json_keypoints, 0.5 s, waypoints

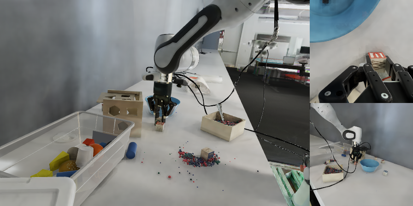R 544 -199 26, -2 1 -100, -93 36 2, 30. Camera 365 625 363, 23 -92 -30, -96 -27 9
{"arm": {"points": [545.8, -199.8, 145.8, 567.1, -207.9, 25.4, 520.4, -189.6, 26.3]}}

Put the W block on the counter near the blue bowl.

{"arm": {"points": [546.8, -201.1, 140.6, 555.8, -204.9, 20.5, 536.6, -197.7, 20.6]}}
